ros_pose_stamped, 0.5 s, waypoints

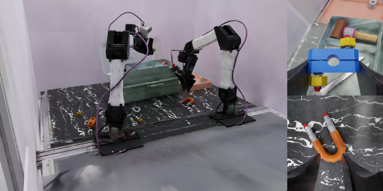R 252 -194 81, -15 47 -87, 99 3 -15, 36. L 454 -37 285, 45 -87 -21, -89 -41 -19, 70. Camera -919 553 583, 86 -35 -37, -38 -93 0
right_pose: {position: {x: 0.2525, y: -0.1937, z: 0.0812}, orientation: {x: -0.686, y: -0.682, z: -0.117, w: 0.226}}
right_gripper: {position: 0.0361}
left_pose: {position: {x: 0.4540, y: -0.0372, z: 0.2853}, orientation: {x: 0.621, y: -0.467, z: 0.566, w: 0.275}}
left_gripper: {position: 0.0698}

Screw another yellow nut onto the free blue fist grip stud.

right_pose: {position: {x: 0.2639, y: -0.2086, z: 0.0754}, orientation: {x: -0.479, y: -0.839, z: -0.127, w: 0.223}}
right_gripper: {position: 0.0366}
left_pose: {position: {x: 0.4960, y: -0.0693, z: 0.2365}, orientation: {x: 0.683, y: -0.465, z: 0.480, w: 0.295}}
left_gripper: {position: 0.0283}
